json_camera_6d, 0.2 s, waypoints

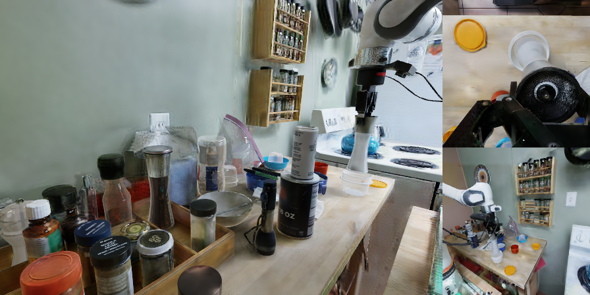R 452 -79 741, -2 97 22, -69 14 -70, 61. Camera 313, 2 -98 -22
{"arm": {"position": [0.452, -0.079, 0.741], "rotation": [0.719, 0.171, -0.674, -0.695, 0.143, -0.705], "gripper": 0.061}}

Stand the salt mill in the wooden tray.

{"arm": {"position": [0.453, -0.080, 0.741], "rotation": [0.719, 0.170, -0.674, -0.694, 0.141, -0.706], "gripper": 0.040}}
